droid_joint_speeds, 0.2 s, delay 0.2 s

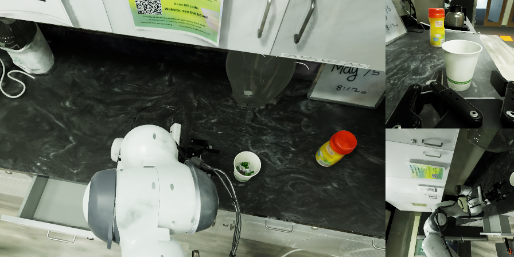R joints -13 41 23 -120 -85 83 -21, 489 -181 92, -6 -98 -17, -100 6 0, 77. Camera 160 -94 1026, 44 0 -90, 1 -100 1

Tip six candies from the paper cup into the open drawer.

[-0.09, 0.18, -0.14, 0.22, -0.02, 0.05, -0.03, 0.01]
